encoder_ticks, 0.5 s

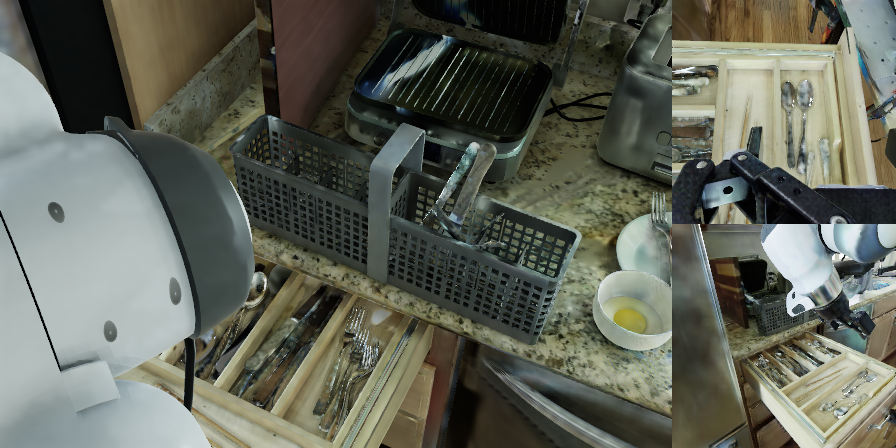R joints 25 9 22 -125 -20 95 -21, 315 221 117, -20 -62 -76, -97 25 5, 89. Camera -69 -119 871, 65 18 -74, 26 -97 0
2328,2147,2297,630,1823,3134,1814,89

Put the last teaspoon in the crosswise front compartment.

2313,2164,2309,649,1826,3120,1810,89
